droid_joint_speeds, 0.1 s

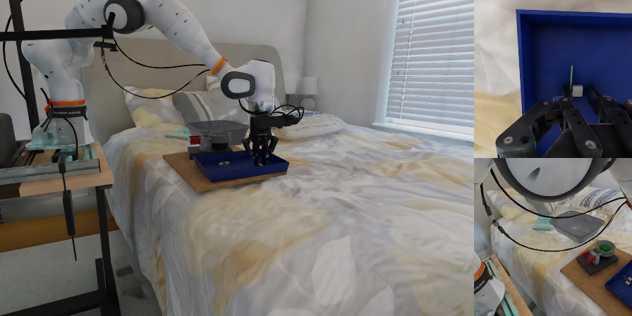R joints -42 56 16 -82 -17 136 -112, 626 -344 50, 1 2 -100, -100 -2 -1, 29. Camera 164 -1309 344, 35 90 -25, 93 -36 0

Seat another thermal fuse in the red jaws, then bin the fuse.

[0.00, -0.01, 0.00, -0.02, 0.01, 0.01, 0.00, 0.68]
